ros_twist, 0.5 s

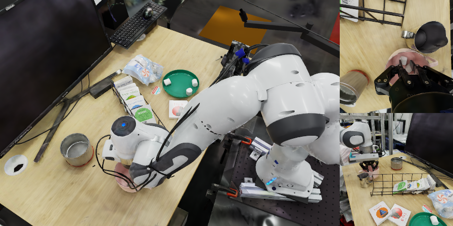R 502 224 57, 2 -1 -100, -87 49 -2, 34. Camera 234 560 1030, 21 -54 -82, -93 -36 1

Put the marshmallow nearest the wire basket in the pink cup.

twist: {linear: {x: 0.008, y: 0.002, z: 0.137}, angular: {x: 0.01, y: -0.01, z: 0.01}}
gripper: {position: 0.033}
